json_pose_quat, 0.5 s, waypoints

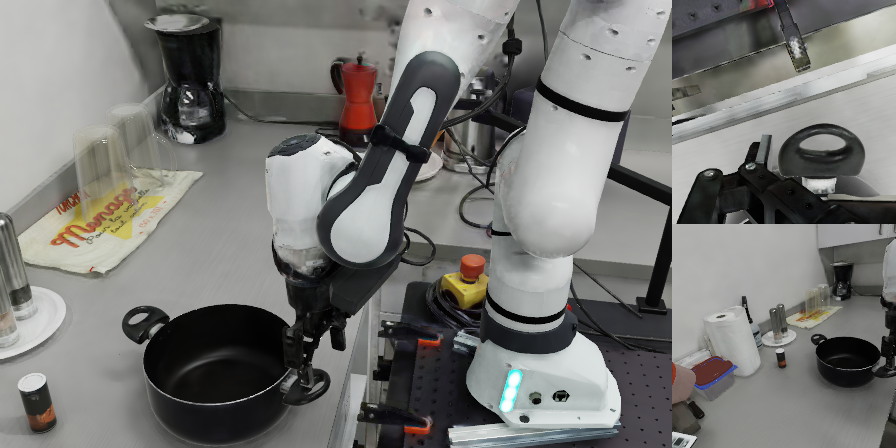R 274 93 147, -12 7 -99, 32 95 3, 88. Camera 112 862 834, 16 -85 -50, -98 -18 0
{"arm": {"position": [0.274, 0.093, 0.147], "rotation": [0.064, -0.162, -0.984, -0.023], "gripper": 0.088}}

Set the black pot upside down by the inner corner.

{"arm": {"position": [0.285, 0.088, 0.076], "rotation": [0.071, -0.163, -0.984, -0.026]}}
